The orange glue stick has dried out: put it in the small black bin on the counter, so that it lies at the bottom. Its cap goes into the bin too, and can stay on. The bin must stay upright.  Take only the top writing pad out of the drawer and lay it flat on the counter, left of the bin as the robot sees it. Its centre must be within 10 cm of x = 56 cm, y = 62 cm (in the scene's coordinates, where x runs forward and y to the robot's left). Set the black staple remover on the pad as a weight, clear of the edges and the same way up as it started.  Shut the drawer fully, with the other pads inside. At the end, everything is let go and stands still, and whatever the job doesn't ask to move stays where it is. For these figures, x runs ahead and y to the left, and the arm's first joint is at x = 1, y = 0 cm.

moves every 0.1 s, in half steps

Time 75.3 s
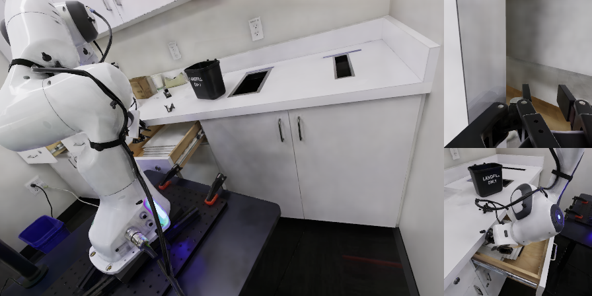C531 R360612517529569566475572435035e387478417

hold
hold
hold
hold
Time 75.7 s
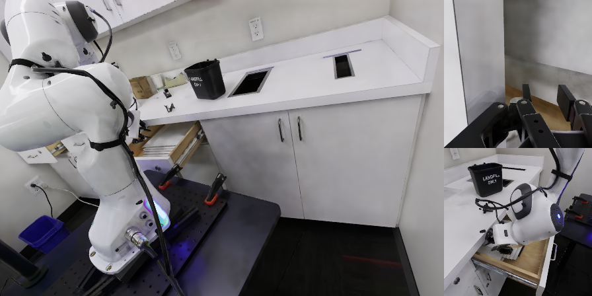C531 R360612517528570566474572435035e387478417

hold
hold
R498510492498498502500
R494520486
R496530486
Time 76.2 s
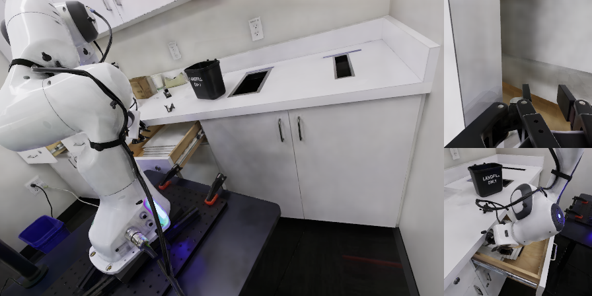C531 R359612517527570566474571435035e387479417

R500538488
R500536492
R498530496
R498520500
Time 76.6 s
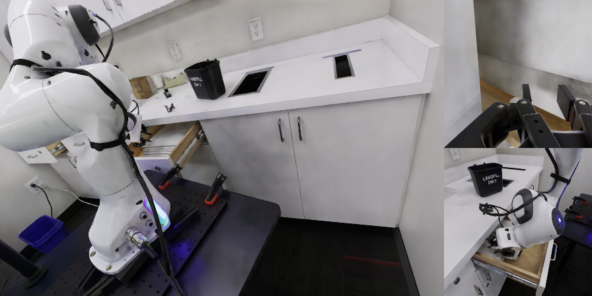C531 R360617515527571565473571434035e387481418

R498514502
R504508502
R508506500
R512504498
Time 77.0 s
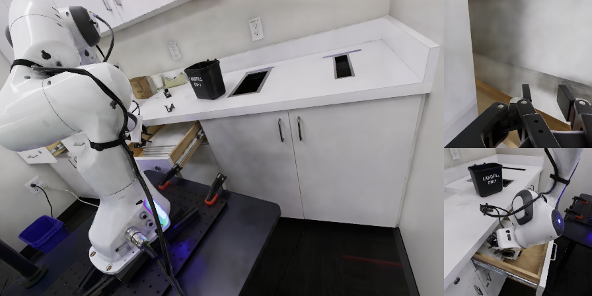C531 R360618515527571566474571435035e387481418

R514506496
R516506492
R518506488
R518506486
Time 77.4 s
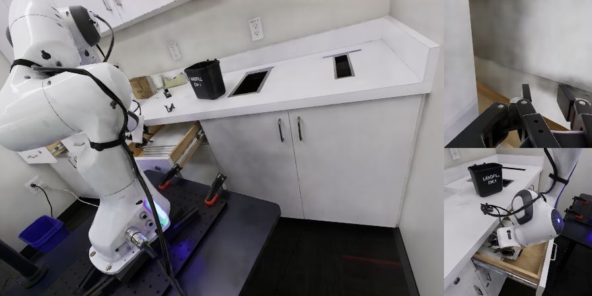C531 R361618515527570566474571435035e387481418

R520504486
R518502486
R518502486
R518502486
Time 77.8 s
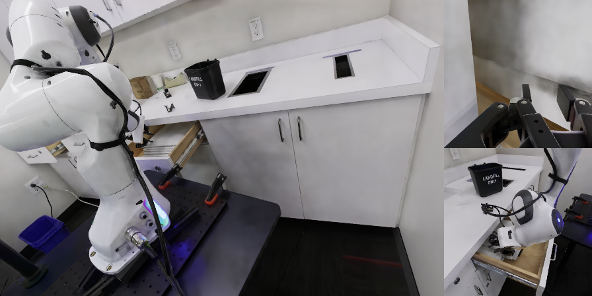C531 R362618515526570567474571435035e387481418

R518502486
R518502486
R516502486
R512502488
R506504490
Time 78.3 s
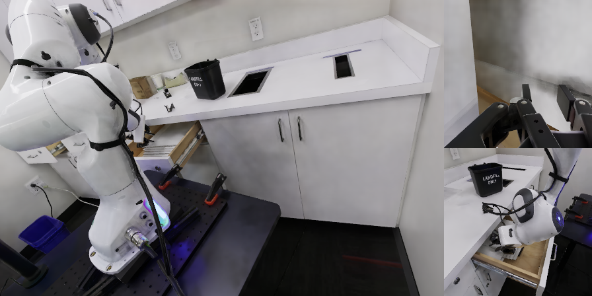C531 R363618515527570566474571435035e388480418

R502504494
R500504496
R498504496
R498504496
R498504498
R498480492
R498458486
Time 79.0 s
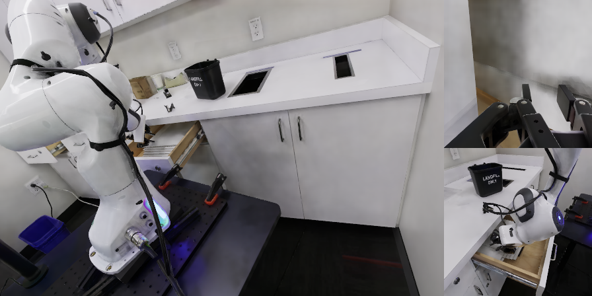C531 R364618513527571566474571435035e388479417

R521456468
R541454457
R559456449
R571462447502500502505
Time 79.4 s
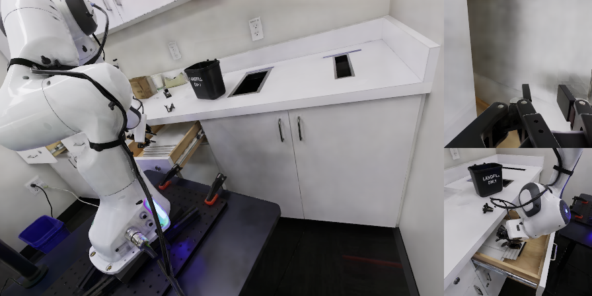C531 R370616506527572564473570434036e391474415

R575468447502500502505
R577470449
R555470465
R553470467
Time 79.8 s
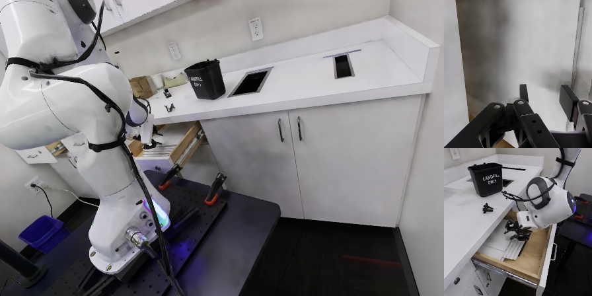C531 R381616498527572563473569433040e395469413

R555470467506498500500
R565472463506498500500
R554472475506498500500
R558470475508500500505
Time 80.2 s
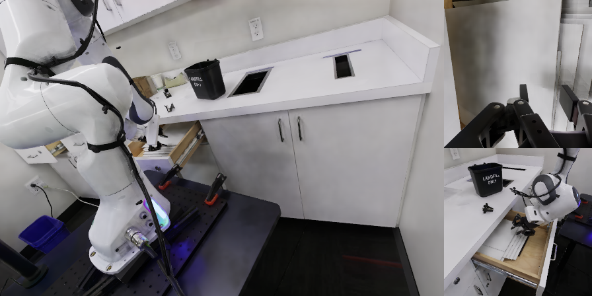C531 R391616489527573563473568432041e399465411

R560470475508500500505
R564470471508500498500
R554468483510500498500
R550466489510500496500
